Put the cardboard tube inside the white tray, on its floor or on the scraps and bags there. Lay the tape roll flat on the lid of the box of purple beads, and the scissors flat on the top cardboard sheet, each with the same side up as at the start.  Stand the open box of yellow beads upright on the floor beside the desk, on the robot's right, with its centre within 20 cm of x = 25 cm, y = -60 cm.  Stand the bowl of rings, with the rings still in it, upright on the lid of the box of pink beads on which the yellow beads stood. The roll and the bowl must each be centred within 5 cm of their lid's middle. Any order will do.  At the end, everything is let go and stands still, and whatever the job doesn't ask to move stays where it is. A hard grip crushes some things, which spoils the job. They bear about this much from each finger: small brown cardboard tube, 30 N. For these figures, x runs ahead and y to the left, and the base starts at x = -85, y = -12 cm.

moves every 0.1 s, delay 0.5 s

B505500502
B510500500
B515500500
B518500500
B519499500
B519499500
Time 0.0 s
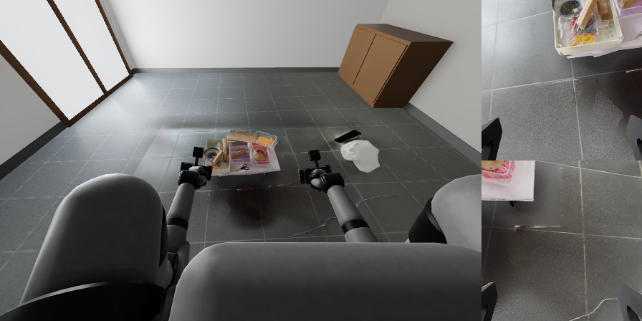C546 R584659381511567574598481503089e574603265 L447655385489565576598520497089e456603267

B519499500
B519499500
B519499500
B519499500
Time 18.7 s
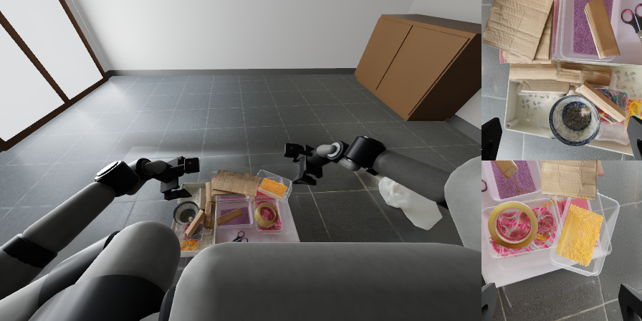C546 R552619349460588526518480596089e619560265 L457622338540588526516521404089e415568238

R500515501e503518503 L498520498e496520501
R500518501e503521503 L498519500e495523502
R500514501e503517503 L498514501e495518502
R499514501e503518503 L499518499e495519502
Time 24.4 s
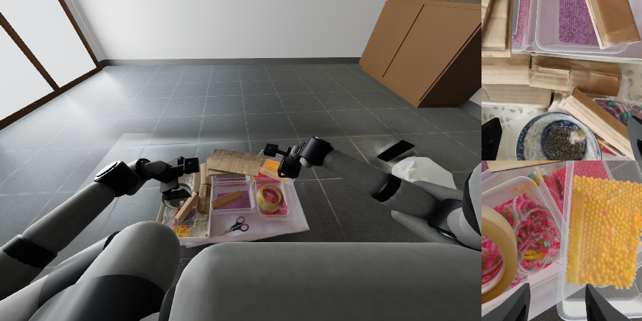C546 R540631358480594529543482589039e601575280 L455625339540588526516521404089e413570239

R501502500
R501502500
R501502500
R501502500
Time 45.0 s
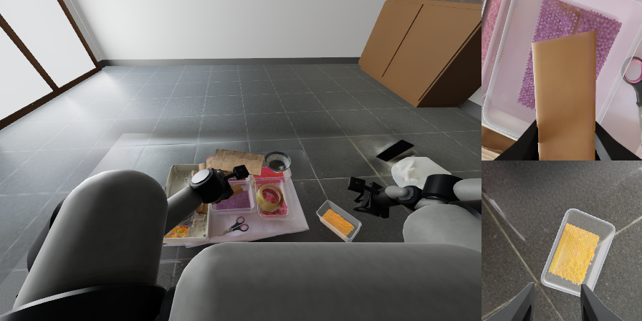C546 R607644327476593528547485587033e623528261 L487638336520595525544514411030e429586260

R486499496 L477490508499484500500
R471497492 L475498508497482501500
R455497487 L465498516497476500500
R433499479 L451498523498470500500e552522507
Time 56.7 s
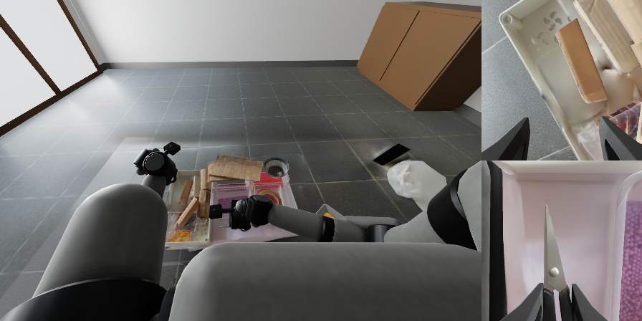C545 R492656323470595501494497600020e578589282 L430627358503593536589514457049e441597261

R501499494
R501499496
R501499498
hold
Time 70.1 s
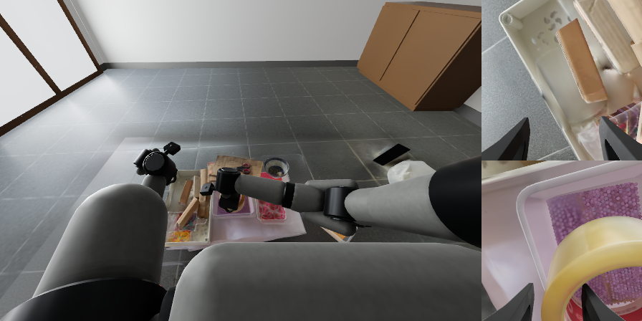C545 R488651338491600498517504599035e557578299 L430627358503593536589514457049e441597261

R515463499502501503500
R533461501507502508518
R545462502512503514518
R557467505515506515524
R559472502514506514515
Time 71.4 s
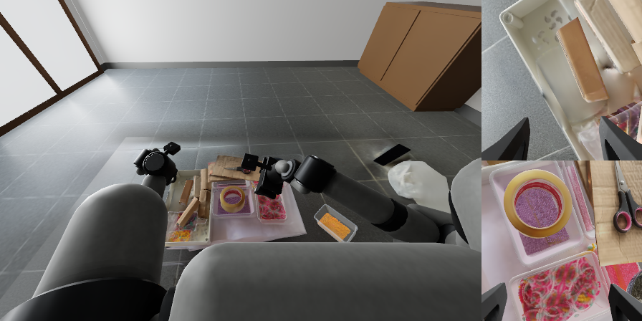C545 R516615342458584534529477593076e600577277 L430627358503593536589514457049e441597261

hold
hold
hold
hold
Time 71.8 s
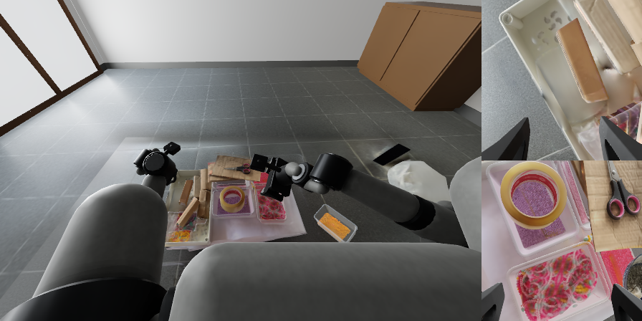C545 R520614341457583536531476592079e607571275 L430627358503593536589514457049e441597261

hold
hold
hold
hold
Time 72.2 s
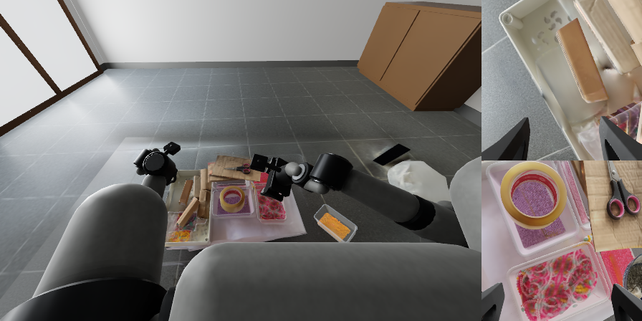C545 R520614341457583536531476592079e607571275 L430627358503593536589514457049e441597261

hold
hold
hold
hold
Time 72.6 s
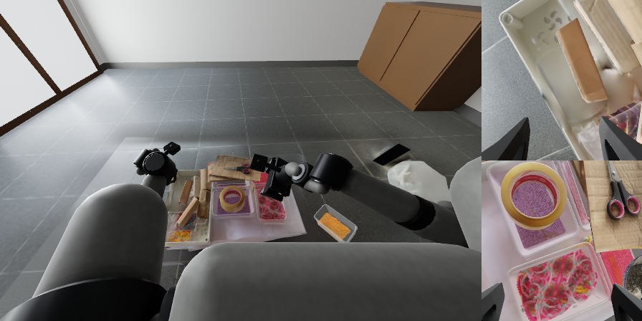C545 R520614341457583536530476592079e607571275 L430627358503593536589514457049e441597261

done
